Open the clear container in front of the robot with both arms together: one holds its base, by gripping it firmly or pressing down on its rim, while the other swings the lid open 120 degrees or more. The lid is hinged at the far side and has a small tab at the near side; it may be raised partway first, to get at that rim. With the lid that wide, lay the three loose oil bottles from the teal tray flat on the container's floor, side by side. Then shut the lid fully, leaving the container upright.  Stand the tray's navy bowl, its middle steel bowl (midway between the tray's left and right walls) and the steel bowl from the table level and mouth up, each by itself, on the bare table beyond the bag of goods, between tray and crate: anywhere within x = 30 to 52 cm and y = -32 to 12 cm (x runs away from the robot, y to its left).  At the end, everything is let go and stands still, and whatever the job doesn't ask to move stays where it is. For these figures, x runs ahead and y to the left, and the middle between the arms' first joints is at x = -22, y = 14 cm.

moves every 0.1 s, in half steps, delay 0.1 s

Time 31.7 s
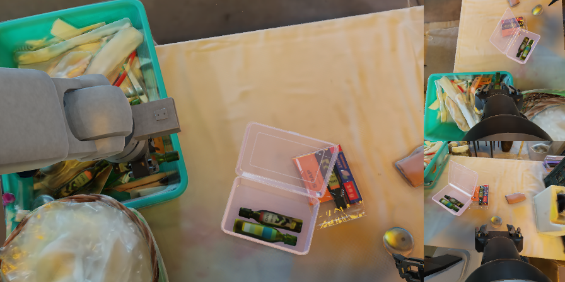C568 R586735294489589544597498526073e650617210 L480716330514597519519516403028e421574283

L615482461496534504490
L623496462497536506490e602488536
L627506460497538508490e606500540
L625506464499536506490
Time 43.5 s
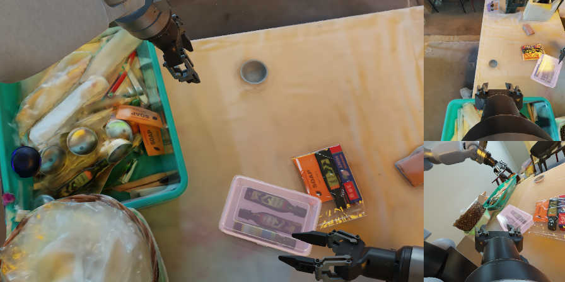C568 R528726293410533527543566562074e641620268 L487713371530595508510505401065e430595297

R507484505 L395494454497560528500e489478489
R511466505 L395496450495562529500e485482487
R517442504 L401500453496556524500
R522428504 L403504451496552522500
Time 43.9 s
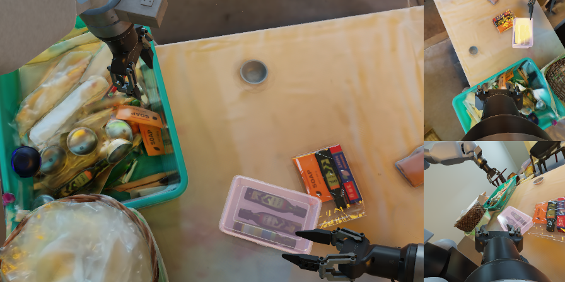C568 R531721294410534527543565562074e645618258 L465713362511599497464501407065e428590295

R533420507 L409516449496538518500
R541418510 L413526450497526512500
R542428514 L423538453497514506500e450510479
R538436518504504504500 L429544457e446520481
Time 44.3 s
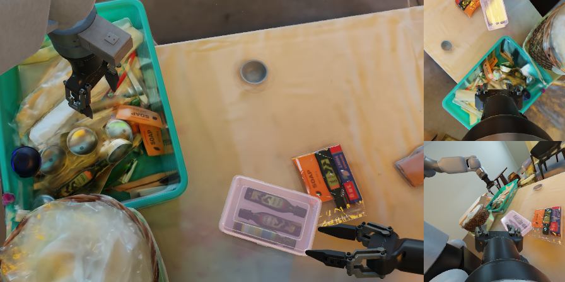C568 R538706293410534526543566562074e651618229 L447717353499600495445495416065e423587291

R523464512e494516438 L448542465
R509490507 L457536468
L478520482
L491510489
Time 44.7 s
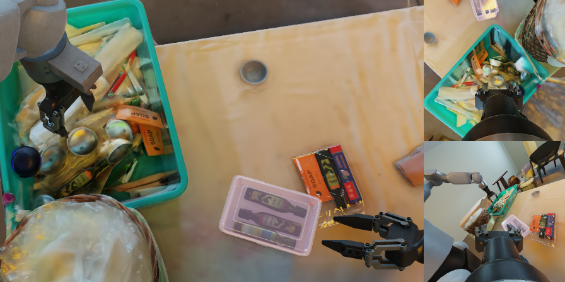C568 R541702295410533527543565563074e651622216 L438723348500600494446495416065e416590289

hold
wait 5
L498520496
L495542494
L493550493
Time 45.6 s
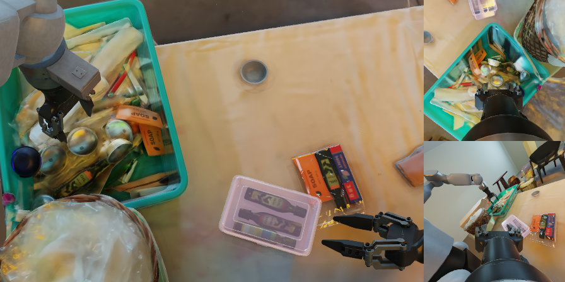C568 R541702295410533527543565562074e651621216 L438728347500600494445495417065e416592289

L496546498
L498534502
L496526500
L496512504
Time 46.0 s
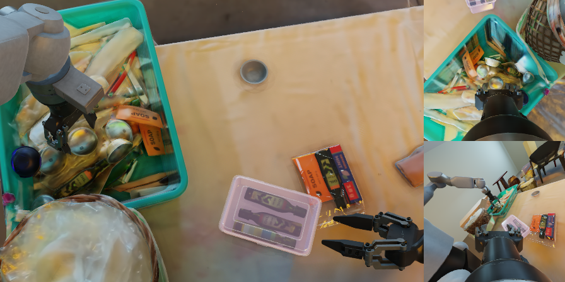C568 R541702295410533527543565562074e651621216 L438736346500600493445495416065e417596291

L496504504
L499500506502500500460
L498500504502500500460
L501498508502500500460
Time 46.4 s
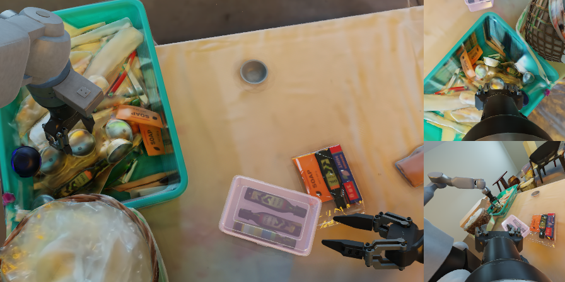C568 R541702295410533527543565562074e651621216 L438736345500600493445494417054e417597291

L501498510502500500460
L499498510502498502460
L505482508502498500490
L509466507
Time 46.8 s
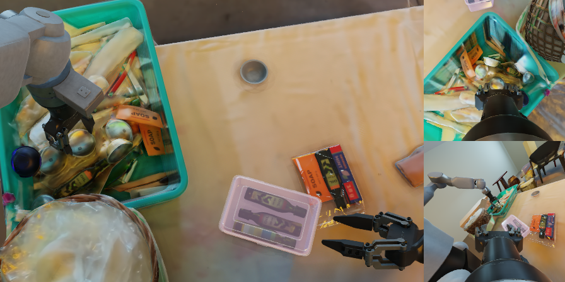C568 R541702295410533527543565562074e651621216 L438736345500600493445494417054e416596291

L515438507499496492490
L518422502497494486490
L530406503494492477490
L546400500489490467490e457490466
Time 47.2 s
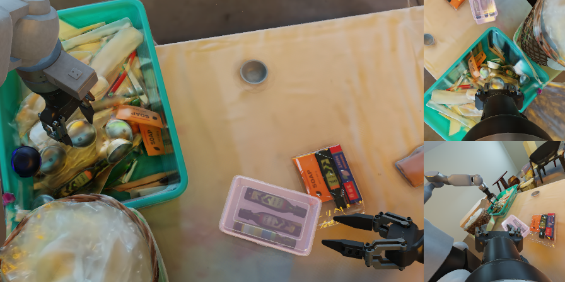C568 R541702295410533527543565562074e651621216 L443721344511599489448496415054e412592287

R497476514493504511500 L560406500488486459490e455508468
R495452529486508521500 L576414497488482455490
R496444543481510532500 L593426485483482451490
R499442550478514538500 L603436480481482450490
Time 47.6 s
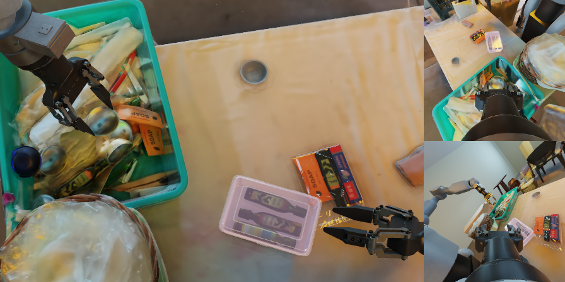C568 R540693300407521530535577553074e651620222 L460703342544588482458502409054e405593281

R503456554474516543500 L604442476481482450490
R503462554470518547500 L606440474483482447490
R505478550468516547500 L608440469481482448490
R502486546468516547500e463486654 L609442467481484448490
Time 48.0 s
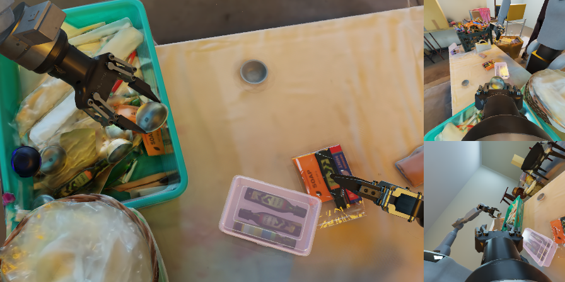C568 R541682312408497540512593535074e650615241 L479691338573566480470503405054e400599279

R500492540468514545500 L612440469481484448490
R500482542470516547500 L609440467481484448490
R491474535476512539500 L609442467481484450490
R483468528479508530500e498526504 L609442465481486452490
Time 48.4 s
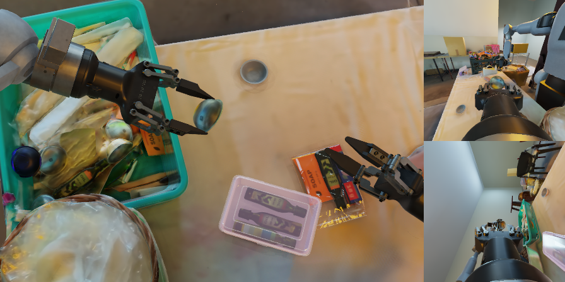C568 R541677323420476555480597513074e644616263 L505677332596526485485498401054e396610277

R477460516488504519500e508516483 L603450466484490461490e498556502
R477462506495504511500 L598458470487492469490e505552506
R484476502 L580468480492494481490
R494490497 L565478484497498490490
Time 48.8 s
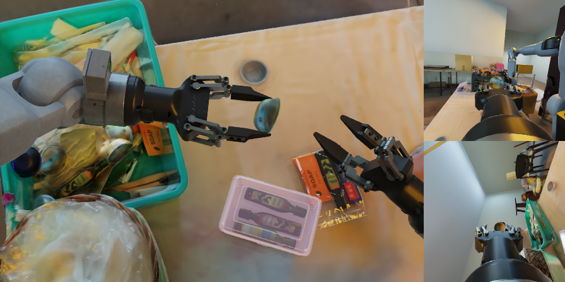C568 R537671326424472559471595508074e644619263 L522669327600504491491493401054e396619278

L533484493
L512494495
hold
hold
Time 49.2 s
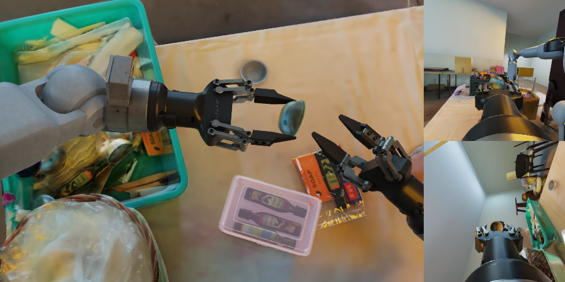C568 R537670326424472559471595508074e643619264 L529667326600501491491492401054e398620280

R482494500
R466490501
R454486500
R452488501
R458488500e495512511
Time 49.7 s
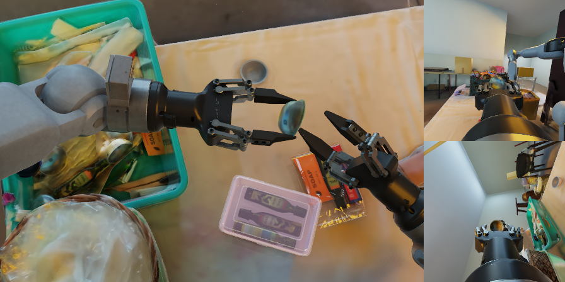C568 R530668327424472559471595509074e642619266 L529667326600501491491492401054e398620280

R468490499e498512504
R486496499500498500474
R494500499498498500474
R498500498500500500481
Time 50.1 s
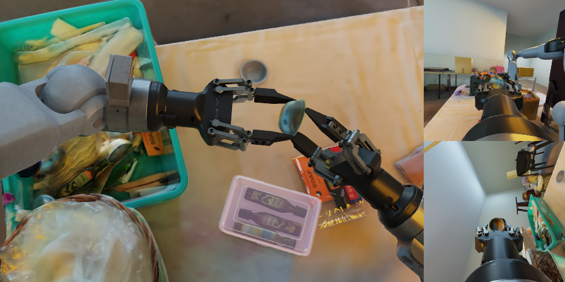C568 R526667327424472559471595508062e641621268 L529667326600501491492492401054e398620280

R498500500500500500492
R498500500500500500492
R498500500500500500492
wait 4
L500500498500502500521
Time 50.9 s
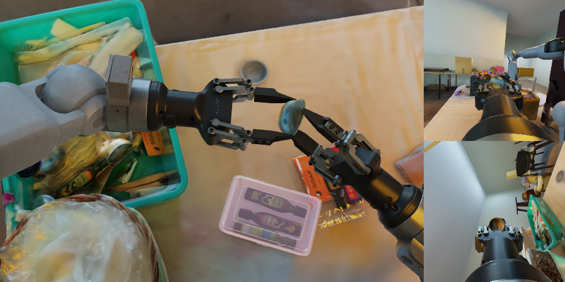C568 R526667327424472559471595508056e641621268 L529667326600501492492492401054e398620280

L500500498500502500521
L500500500500500500518
L498502502500498500506
hold
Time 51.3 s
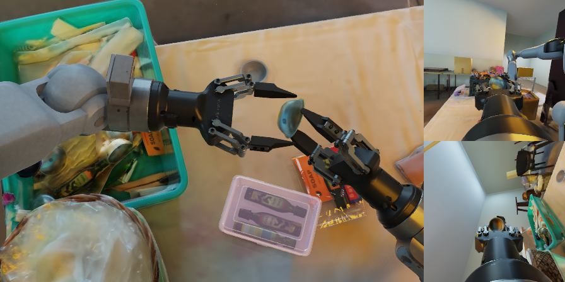C568 R525666327424472559471595508056e641621268 L529667326600501491491492401073e398620280

hold
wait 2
R511510509499500494490 L480496502500500502500
R522520520499498490490 L460492504500500504500
R532530541501498472490 L435498510501496514495
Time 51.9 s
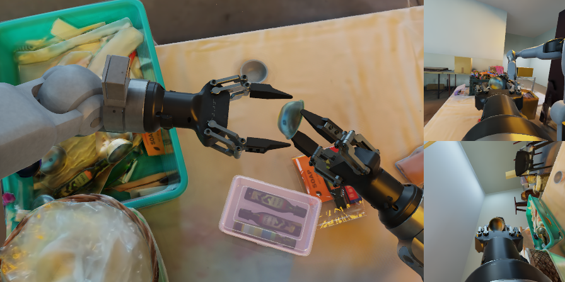C568 R526668327423474558473596507056e642620266 L526667326600502491491492401073e396619278

R535538555502496454490 L421506512504492522495
R538532565504496441490 L403518511507488531500
R535530569506496435490 L394528508508486539500
R533526571506496435490 L388532507510484545500
